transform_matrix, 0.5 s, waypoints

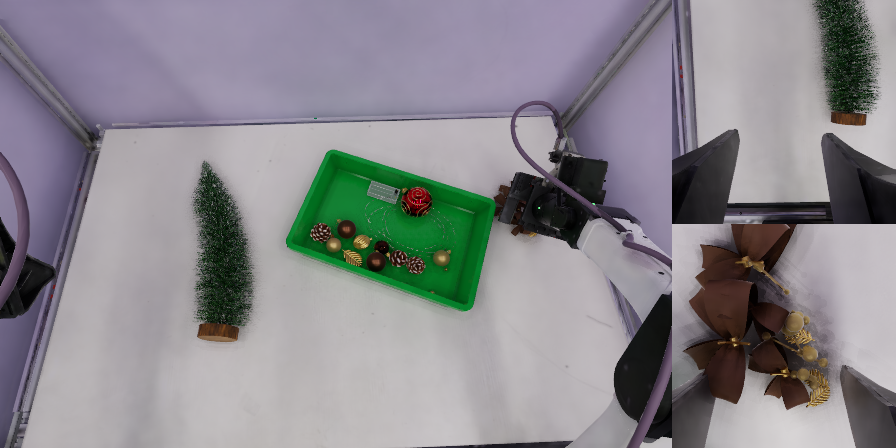R 480 -408 32, 56 -17 -81, -34 -94 -4, 84. L 296 349 358, 71 -1 -71, -2 -100 -1, 59. Camera 153 3 758, 41 -2 -91, -4 -100 0
right matrix: 0.756 -0.342 0.557 0.480 -0.300 -0.939 -0.169 -0.408 0.581 -0.040 -0.813 0.032; gripper: 0.084
left matrix: 0.708 -0.025 0.705 0.296 -0.022 -1.000 -0.013 0.349 0.705 -0.006 -0.709 0.358; gripper: 0.059

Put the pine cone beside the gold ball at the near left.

right matrix: 0.772 -0.179 0.610 0.472 -0.164 -0.983 -0.081 -0.362 0.614 -0.038 -0.788 0.121
left matrix: 0.706 -0.023 0.708 0.296 -0.016 -1.000 -0.017 0.348 0.708 0.001 -0.706 0.358; gripper: 0.058
